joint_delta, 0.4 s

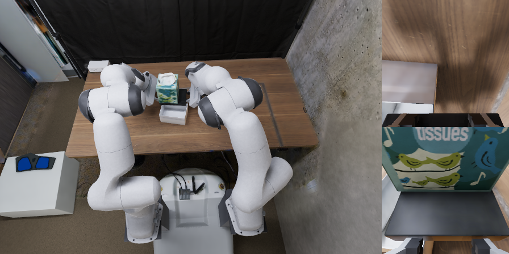R joints 33 37 -19 -107 76 132 -79, 610 -7 113, 8 63 -77, 99 -13 1, 44. L joints 2 38 0 -100 -47 121 -4, 633 176 112, -7 -63 -77, 99 -12 0, 43. Camera -188 13 1119, 50 -2 -86, -6 -100 -1

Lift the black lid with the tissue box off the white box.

R458594501662437420548499 L494552495585488502441501
